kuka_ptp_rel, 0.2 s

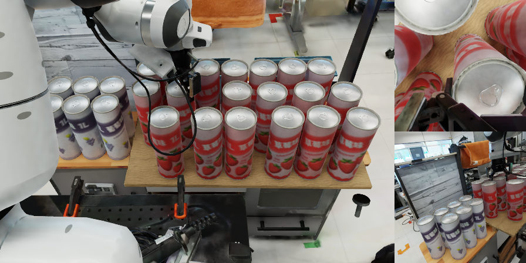R joints 0 26 -10 -117 7 143 30, 588 -101 253, -1 0 -100, 69 72 0, 79. Camera -131 -209 908, 66 6 -75, 5 -100 -4

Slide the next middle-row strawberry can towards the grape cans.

PTP_REL {A1 0.32, A2 0.03, A3 0.04, A4 0.03, A5 -0.03, A6 -0.01, A7 0.38}
GRIP(69.1)
